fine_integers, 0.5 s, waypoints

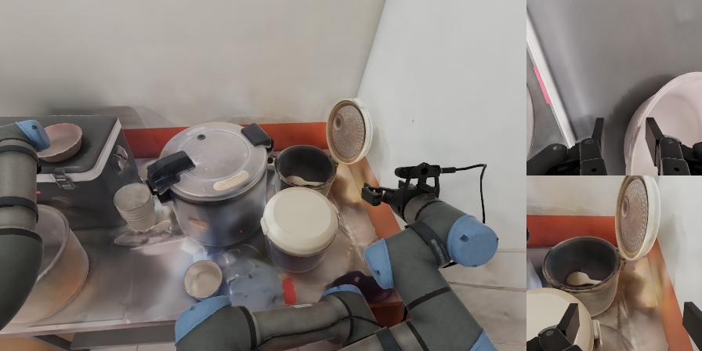R 376 -358 451, 86 0 -52, 2 -100 3, 88. L 589 691 402, 50 5 -87, 84 -28 47, 38. Camera -81 -9 999, 68 -5 -73, -5 -100 1
37613,-35754,45073,27181,499,15345,8760,58854,69099,40191,22261,16899,6370,3755

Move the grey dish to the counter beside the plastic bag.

37612,-35755,45073,27181,499,15345,8760,58919,69084,40247,22246,16872,6420,1
